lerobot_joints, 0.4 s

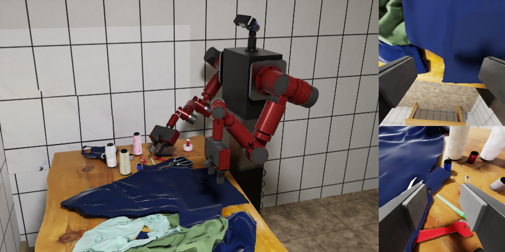R joints 125 -89 25 73 3 -43 -143, 495 -99 66, 64 46 -61, 58 -81 -1, 43. L joints -114 -89 106 -116 -11 138 -23, 379 438 162, 1 0 -100, 1 -100 0, 78. Camera 945 1678 875, -32 -88 -34, -94 34 0
{"right_j1.pos": 124.8, "right_j2.pos": -89.1, "right_j3.pos": 24.8, "right_j4.pos": 73.1, "right_j5.pos": 3.3, "right_j6.pos": -42.6, "right_j7.pos": -142.8, "right_grip.pos": 55, "left_j1.pos": -113.9, "left_j2.pos": -89.0, "left_j3.pos": 106.2, "left_j4.pos": -116.4, "left_j5.pos": -10.8, "left_j6.pos": 138.2, "left_j7.pos": -23.1, "left_grip.pos": 99}

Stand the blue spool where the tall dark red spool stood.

{"right_j1.pos": 131.5, "right_j2.pos": -95.9, "right_j3.pos": 23.7, "right_j4.pos": 55.1, "right_j5.pos": 5.0, "right_j6.pos": -32.2, "right_j7.pos": -141.7, "right_grip.pos": 52, "left_j1.pos": -113.9, "left_j2.pos": -89.0, "left_j3.pos": 106.2, "left_j4.pos": -116.4, "left_j5.pos": -10.8, "left_j6.pos": 138.2, "left_j7.pos": -23.1, "left_grip.pos": 99}
